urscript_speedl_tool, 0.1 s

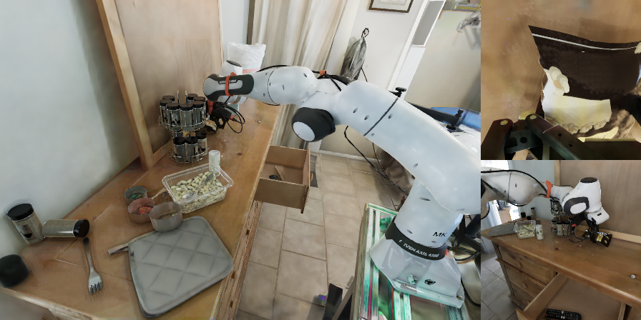R -143 485 1042, -37 92 14, -93 -38 5, 85. Camera 505, 3 53 85, 100 -5 0

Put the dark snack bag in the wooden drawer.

speedl(in_tool([0.000, -0.003, 0.004, 0.00, 0.00, 0.00]), a=5)
rq_move(93)
